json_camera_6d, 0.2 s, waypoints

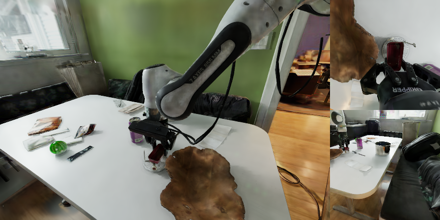R -20 173 581, 4 90 43, -89 -16 42, 49. Camera 447, -3 -90 -43
{"arm": {"position": [-0.020, 0.173, 0.581], "rotation": [-0.448, 0.401, -0.799, -0.893, -0.160, 0.420], "gripper": 0.049}}

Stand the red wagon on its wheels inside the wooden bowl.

{"arm": {"position": [-0.020, 0.174, 0.582], "rotation": [-0.432, 0.393, -0.812, -0.902, -0.158, 0.403], "gripper": 0.008}}
